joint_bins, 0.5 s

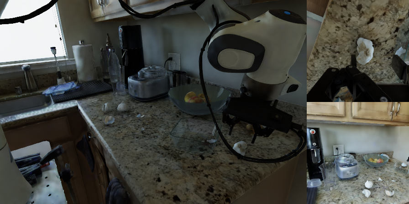R joints -8 36 -18 -105 44 134 -78, 611 -218 85, 17 25 -95, -40 90 16, 60. Camera 118 -491 405, 52 78 -36, 82 -57 -6

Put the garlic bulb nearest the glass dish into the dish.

128 128 128 128 128 128 127 175
